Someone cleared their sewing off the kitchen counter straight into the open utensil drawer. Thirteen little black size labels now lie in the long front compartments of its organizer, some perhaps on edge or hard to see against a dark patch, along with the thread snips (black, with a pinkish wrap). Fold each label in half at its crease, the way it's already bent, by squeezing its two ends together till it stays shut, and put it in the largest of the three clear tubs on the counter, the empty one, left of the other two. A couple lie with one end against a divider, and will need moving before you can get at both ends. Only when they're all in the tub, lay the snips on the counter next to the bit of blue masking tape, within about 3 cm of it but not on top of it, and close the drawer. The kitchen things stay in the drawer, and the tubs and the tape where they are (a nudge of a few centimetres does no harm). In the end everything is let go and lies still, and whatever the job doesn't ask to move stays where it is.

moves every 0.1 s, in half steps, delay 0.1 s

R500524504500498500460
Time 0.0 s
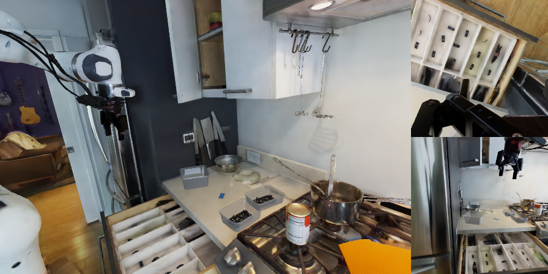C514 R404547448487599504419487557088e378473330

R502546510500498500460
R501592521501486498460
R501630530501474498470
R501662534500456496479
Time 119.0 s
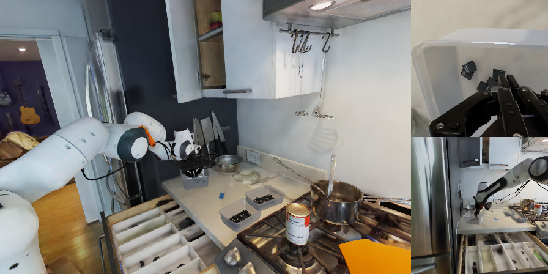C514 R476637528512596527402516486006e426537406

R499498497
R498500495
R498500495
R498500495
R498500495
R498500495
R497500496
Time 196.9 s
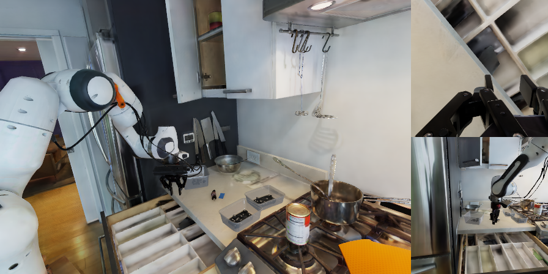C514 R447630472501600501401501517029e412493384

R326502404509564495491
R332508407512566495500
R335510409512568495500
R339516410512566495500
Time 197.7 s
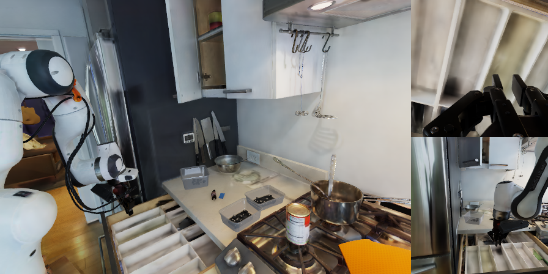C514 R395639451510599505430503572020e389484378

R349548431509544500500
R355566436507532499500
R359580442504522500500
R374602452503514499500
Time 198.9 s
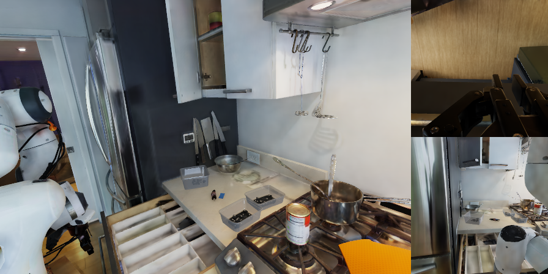C514 R357671437512599506445501584020e357505394

R498504508
R497502505
hold
hold
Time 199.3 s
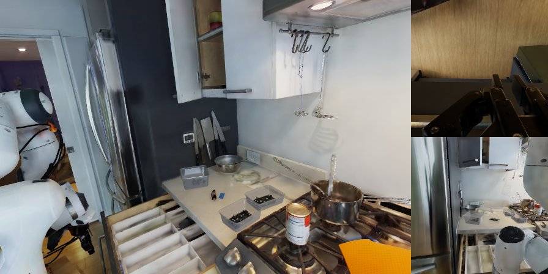C514 R357671438512599507446501584020e356506395

hold
hold
hold
hold
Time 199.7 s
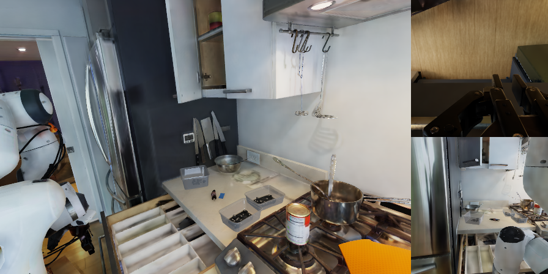C514 R357672438512599507447500585020e356506395

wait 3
R511498505
R519498511
R529498519
R536498522
R541500526
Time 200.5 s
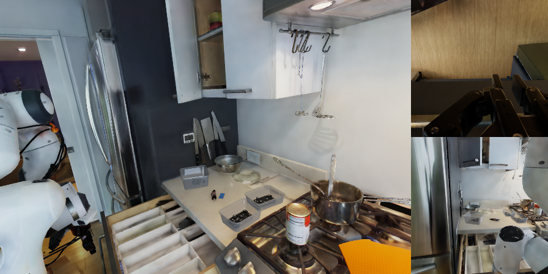C514 R359672439512599507448500586020e357506396

R542500527501496498500
R552502534503494495500
R563502540504494493500
R592502558505494489500
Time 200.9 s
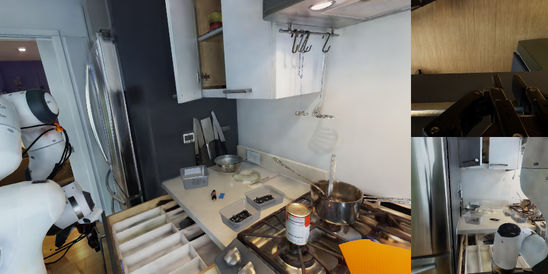C514 R363672442512599508449499586020e360507397

R615502574507496486500
R643502590509496482500
R663502604510496480500
R674502609510496480500
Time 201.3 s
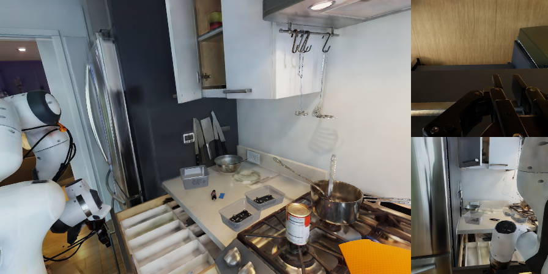C514 R377672450518598512448499586020e361510400

R678502614510496480500
R676502613510496480500
R673502611511494478500
R668502607511494478500
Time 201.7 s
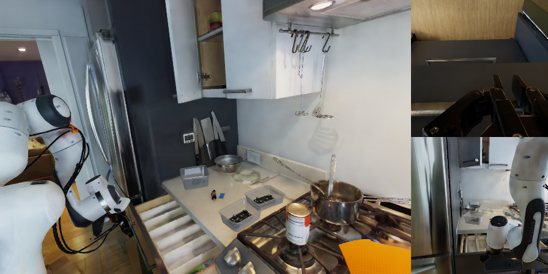C514 R399672464526595516449499586020e366515405

R663502604510494480500
R659504602510494480500
R657504601510494480500
R649504597509494482500
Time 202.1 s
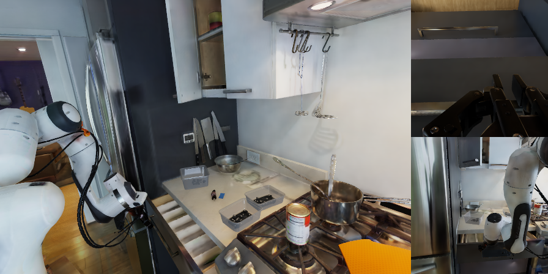C514 R420672477534591521449499586020e371523410

R642504592509494482500
R623504580507496486500
R608504571506496487500
R586502557504496491500
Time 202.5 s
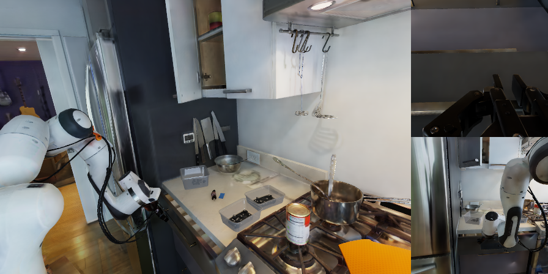C514 R437672488540588525449499586020e377530414

R567502546501496494500
R550502535500496496500
R538502527
R532502522
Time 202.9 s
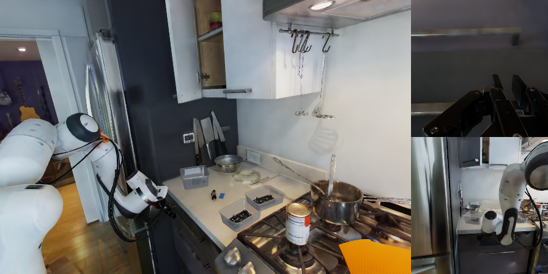C514 R444672492542587527448498585020e381533415

R530502521
R531500519
R534498521
R533496518
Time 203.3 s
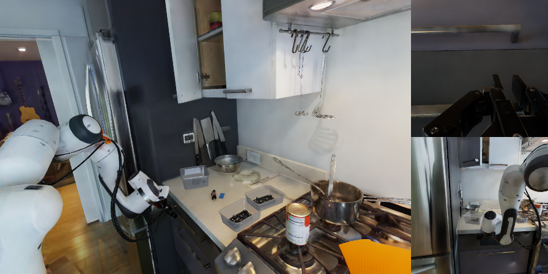C514 R445673493541587527448498585020e382534415

R532494516
R531494515
R529494514
R527494513
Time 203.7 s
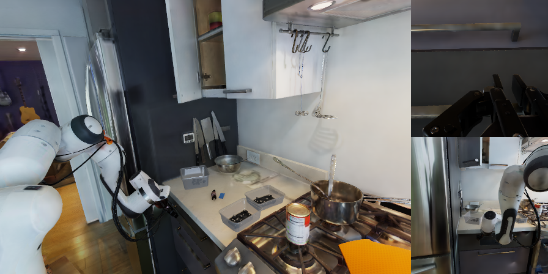C514 R446673494541587527448498585020e384535416

R525494512
R523494511
R519494507
R513494504
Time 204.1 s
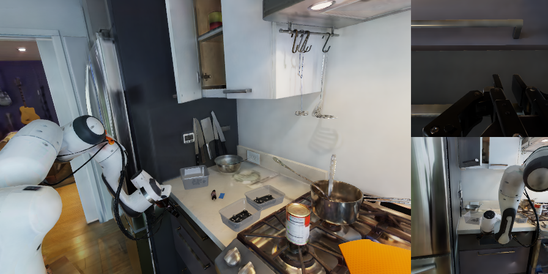C514 R447673495541587526447500585020e385535416

R512492503
R512492503
R512492503
R512492503
R512492503
R512492503
R512492503
R512492503
R512492503
R491488491
R472486480
R438470459501500498540
R405454436501500498540
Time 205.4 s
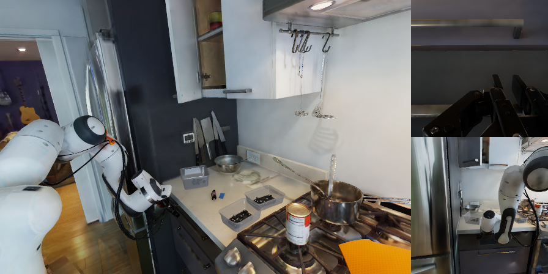C514 R447673495542587527447500585023e382534415

R385440421500500500540
R377434409499502502540
R400440413498504504540
R423448420500506504537
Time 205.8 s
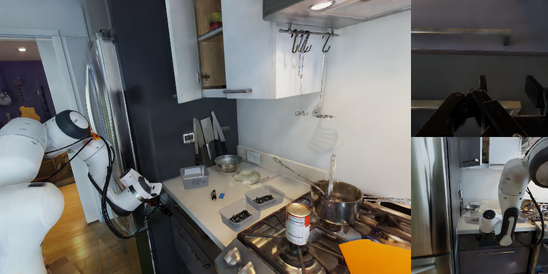C514 R434665491544586528445501583060e372528412

R451466432499506506528
R470480443499506506518
R479490452499506506509
R479494456500504504500
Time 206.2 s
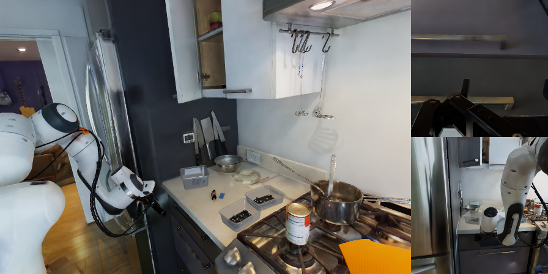C514 R431661487544586527446501584088e367523409

R477498460
R476498464
R477498464
R484498470
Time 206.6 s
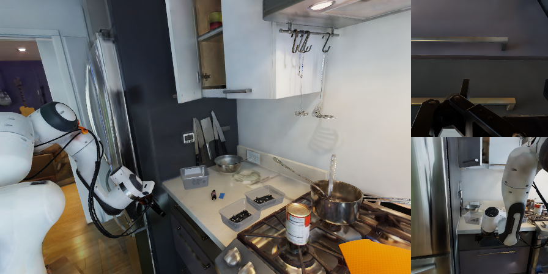C514 R429661485543586527446500584088e366522408

R494500477
R500500487
R504502495
R505502503
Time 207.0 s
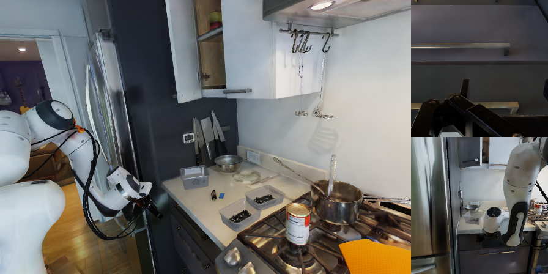C514 R427661482542587527447500585088e365520407

R502502505
R502502505
R502502505
R502502505
R502502505
R502502505
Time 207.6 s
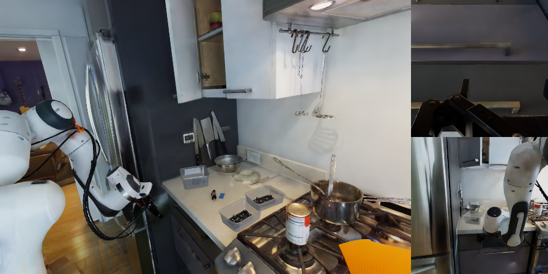C514 R427661482542587526447500585088e365520407

R502502505
R502502505
R502502505
R503502504
R501504503
R502504501
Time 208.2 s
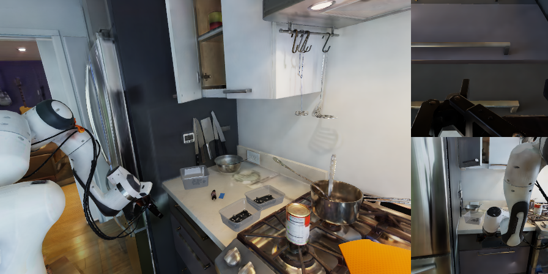C514 R428660482542587527447500585088e365520407

R500504500
R500506500
R498506499
R498504499
R497504501
hold
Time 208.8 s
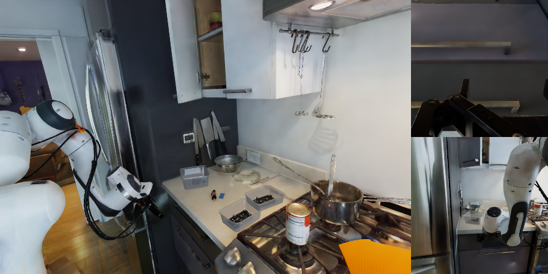C514 R428661482542587527447500585088e365521408

done
